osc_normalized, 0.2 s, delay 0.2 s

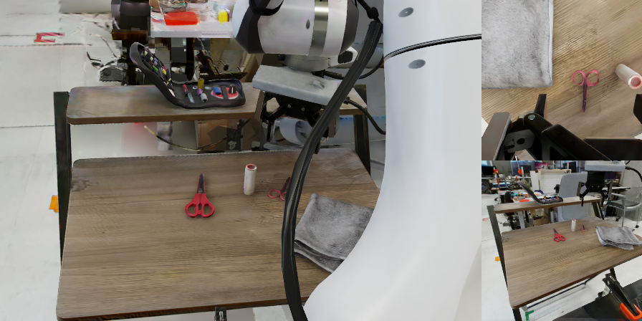R 671 -6 136, 0 1 -100, 44 90 1, 88. Camera -254 204 704, 83 -10 -54, -9 -99 5

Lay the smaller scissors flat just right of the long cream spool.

[-0.029, 0.002, 0.013, 0.000, 0.000, 0.000, -1.00]
